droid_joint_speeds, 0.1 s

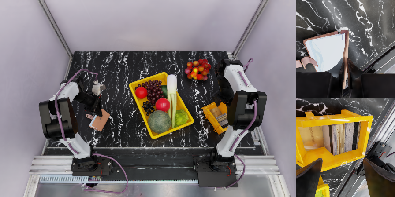R joints -4 106 86 -86 26 58, 257 -368 129, -26 -42 -87, -79 -42 44, 74. L joints 11 97 63 -60 31 34, 253 286 70, 3 -51 -86, -38 -80 46, 4. Camera -172 14 963, 50 1 -86, 0 -100 -1

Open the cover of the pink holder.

[0.00, 0.00, 0.00, 0.00, 0.00, 0.00, 0.15, 0.11, -0.29, -0.29, 0.36, -0.08, -0.59, 1.00]
